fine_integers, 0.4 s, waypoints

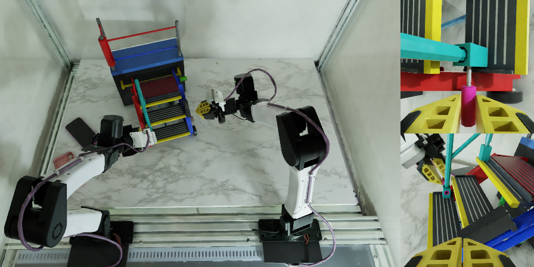R 382 -11 147, -2 97 -23, 98 6 19, 0. L 323 204 83, 66 -32 -69, -75 -24 -61, 11. Camera -170 -5 946, 50 -1 -87, -1 -100 1
38217,-1089,14735,-12449,-15440,-12034,0,32267,20386,8321,-20240,17914,-11252,1098

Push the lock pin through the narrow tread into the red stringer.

38206,-1083,14753,-12439,-15447,-12014,0,32476,19729,8374,-20220,17928,-11249,0
